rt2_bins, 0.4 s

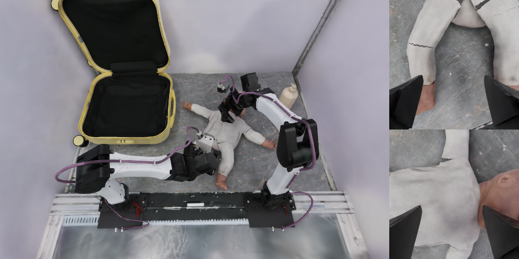R 386 -149 123, 34 59 -73, 86 -51 -2, 87. L 166 -27 97, 72 -30 -63, -40 -92 -1, 82. Camera -181 -8 937, 50 1 -86, 0 -100 -1

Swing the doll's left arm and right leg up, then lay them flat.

0 105 98 125 137 120 126 2 135 146 127 126 126 128 15
